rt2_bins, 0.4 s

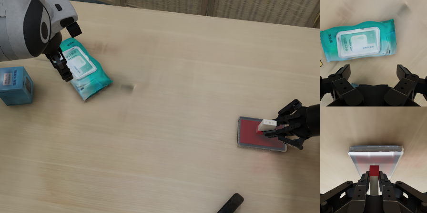R 511 -263 41, -1 71 -70, -100 -1 0, 16. L 570 300 114, 3 -6 -100, -77 -64 2, 80. Camera 115 -35 893, 44 7 -90, 16 -99 0

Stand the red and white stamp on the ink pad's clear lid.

0 128 128 128 128 128 128 255 129 145 113 132 130 141 1
